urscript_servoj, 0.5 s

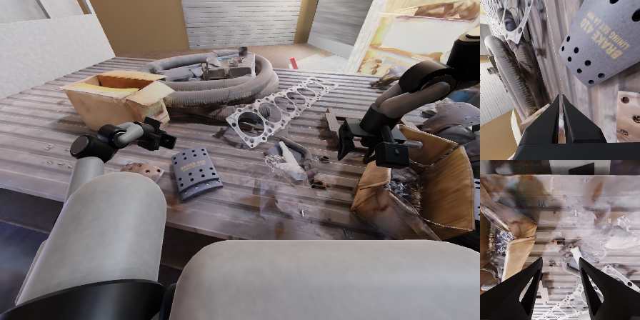R joints -97 75 -87 -108 -13 -53 -67, 359 -230 242, 0 0 -100, 21 98 0, 59. L joints 4 39 30 -113 -31 -36 -71, 558 332 148, 63 -33 -71, -63 32 -71, 4. Torso joints 440. Base. Camera 65 61 536, 70 0 -72, 0 -100 0
servoj([-1.6877, 1.3022, -1.5232, -1.8801, -0.2192, -0.9284, -1.1677]) # right
rq_move(89) # right
servoj([0.0771, 0.6862, 0.5156, -1.9660, -0.5413, -0.6366, -1.2423]) # left
rq_move(242) # left
set_torso([0.440])
set_base([0.000, 0.000, 0.0000])

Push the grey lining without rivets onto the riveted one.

rq_move(85) # right
rq_move(241) # left
set_base([0.022, -0.009, 0.0081])
